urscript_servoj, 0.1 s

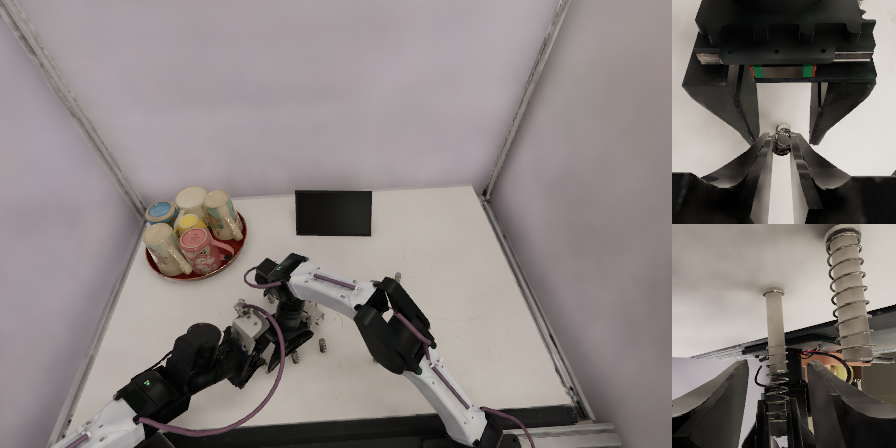R joints 50 135 113 -69 -29 94, 205 119 59, -38 31 -87, -70 -72 5, 44. L joints -40 48 26 -14 4 2, 197 129 94, 55 -56 -62, -70 -71 2, 15. Camera -105 -46 859, 66 -1 -75, -5 -100 -3
servoj([0.8706, 2.3524, 1.9695, -1.2045, -0.5076, 1.6484]) # right
rq_move(126) # right
servoj([-0.6930, 0.8306, 0.4470, -0.2368, 0.0649, 0.0395]) # left
rq_move(211) # left

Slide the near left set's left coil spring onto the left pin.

servoj([0.8638, 2.3436, 1.9914, -1.2402, -0.5267, 1.6403]) # right
rq_move(121) # right
servoj([-0.6932, 0.8545, 0.4277, -0.2240, 0.0626, 0.0425]) # left
rq_move(218) # left
